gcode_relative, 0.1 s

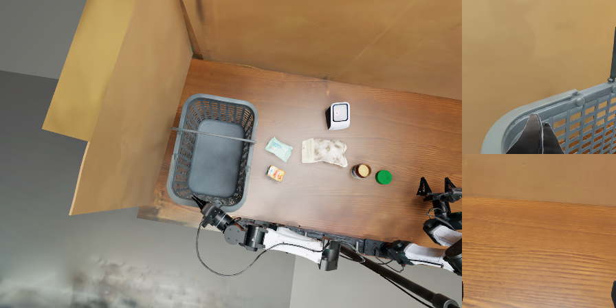R 331 -381 123, 97 15 -17, 15 -99 -1, 98. L 95 592 355, 48 88 -2, 88 -48 2, 0. Camera 129 475 1315, 14 2 -99, 16 -99 0

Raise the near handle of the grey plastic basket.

T1 G91 G1 X0.0 Y0.0 Z0.0 A0.0 B0.0 C0.0 S99.2
T2 G91 G1 X-18.6 Y4.3 Z-11.1 A-0.1 B0.1 C-1.5 S0.0
